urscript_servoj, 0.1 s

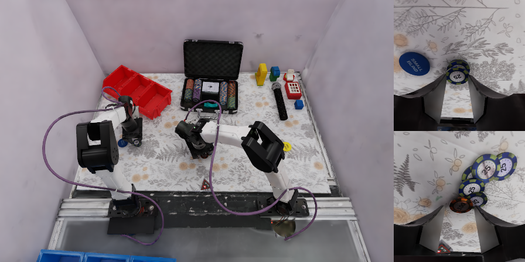R joints 57 121 88 -49 15 33, 242 13 19, 29 -4 -96, 37 -92 15, 50. L joints 5 101 63 -42 0 0, 308 333 30, 17 2 -98, 9 -100 -1, 38. Camera -184 24 935, 51 2 -86, 0 -100 -2
servoj([0.9948, 2.1162, 1.5389, -0.8630, 0.2609, 0.5728]) # right
rq_move(115) # right
servoj([0.0832, 1.7666, 1.1041, -0.7323, -0.0048, -0.0009]) # left
rq_move(149) # left

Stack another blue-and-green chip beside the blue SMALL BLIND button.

servoj([0.9832, 2.1165, 1.5362, -0.8595, 0.2477, 0.5620]) # right
rq_move(114) # right
servoj([0.0761, 1.7874, 1.1032, -0.7083, -0.0053, -0.0066]) # left
rq_move(179) # left
